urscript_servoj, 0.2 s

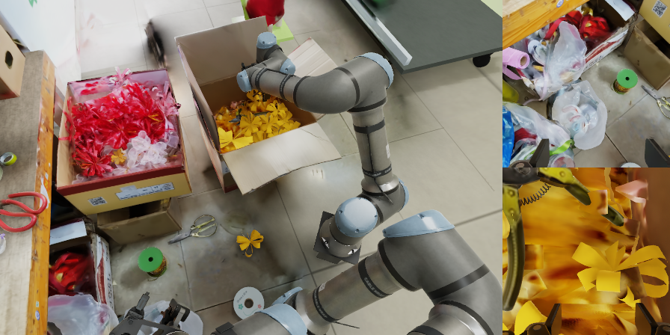R joints -127 -127 -82 -57 89 -74, 489 -758 257, 4 -5 -100, 60 -80 7, 70. L joints -45 -53 -110 -87 69 42, 376 272 629, 49 -2 -87, -3 -100 0, 87. Camera 194 218 1299, 17 -48 -86, -94 -34 0
servoj([-2.2173, -2.2168, -1.4359, -0.9969, 1.5566, -1.2907]) # right
rq_move(52) # right
servoj([-0.7889, -0.9279, -1.9116, -1.5106, 1.2070, 0.7411]) # left
rq_move(2) # left

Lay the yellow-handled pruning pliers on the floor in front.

servoj([-2.1548, -2.2831, -1.1530, -1.5079, 1.6267, -1.2855]) # right
rq_move(114) # right
rq_move(0) # left
